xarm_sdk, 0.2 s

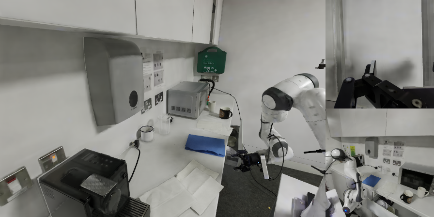R 422 -126 -90, 77 57 -30, 30 9 95, 88. Camera 223 785 601, 61 -71 -36, -76 -65 -1
arm.set_servo_cartesian([422.2, -126.0, -90.3, 107.4, -6.1, 124.4])
arm.set_gripper_position(850)

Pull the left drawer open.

arm.set_servo_cartesian([423.2, -126.2, -88.2, 107.2, -6.0, 124.2])
